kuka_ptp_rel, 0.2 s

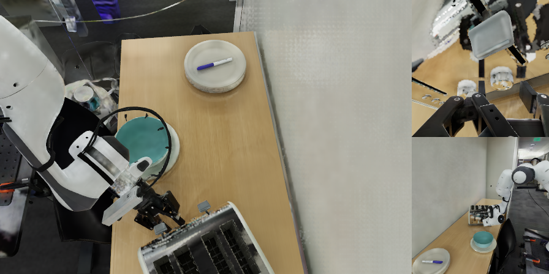R joints -2 48 -15 -112 -148 146 44, 622 -253 50, 65 -56 -52, -73 -27 -63, 49. Camera 701 -424 926, 3 45 -89, 100 -6 0

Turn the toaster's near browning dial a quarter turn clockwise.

PTP_REL {A1 -0.10, A2 0.00, A3 0.15, A4 -0.02, A5 0.05, A6 -0.10, A7 -0.13}
GRIP(49.0)
